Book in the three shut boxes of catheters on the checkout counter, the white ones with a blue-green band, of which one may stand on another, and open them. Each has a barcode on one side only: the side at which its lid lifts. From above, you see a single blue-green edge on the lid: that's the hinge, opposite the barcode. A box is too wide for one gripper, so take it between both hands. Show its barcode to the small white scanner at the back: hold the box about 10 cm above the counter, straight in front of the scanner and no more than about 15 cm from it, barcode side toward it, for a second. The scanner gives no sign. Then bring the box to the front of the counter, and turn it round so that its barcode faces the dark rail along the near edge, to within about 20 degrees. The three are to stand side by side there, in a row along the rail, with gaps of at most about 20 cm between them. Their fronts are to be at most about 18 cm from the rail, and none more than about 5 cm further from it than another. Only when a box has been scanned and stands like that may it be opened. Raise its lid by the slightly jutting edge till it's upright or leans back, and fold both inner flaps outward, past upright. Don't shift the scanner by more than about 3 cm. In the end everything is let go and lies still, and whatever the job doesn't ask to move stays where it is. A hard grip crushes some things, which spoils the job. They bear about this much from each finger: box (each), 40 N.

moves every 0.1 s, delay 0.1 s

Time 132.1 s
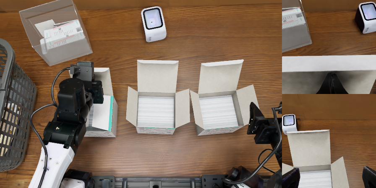C571 R575651294500542591600499500072 L454676326506554584600498494000

L491501478498498502500
L491504453494498502500
L492507439491498502500
L493509435490498501514
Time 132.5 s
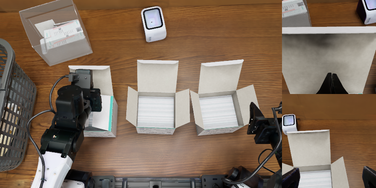C571 R575651294500542591600499500072 L452678316506560580600499494000

L495510436490498501509
L495516439490497500514
L494519441491496500508
L493527456492495500507
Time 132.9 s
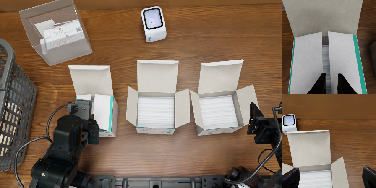C571 R575651294500542591600499500072 L452684291507572569600500491015

L493532471492494500500
L493532487495494501500
L494528494498495501500
L494515499500495500500
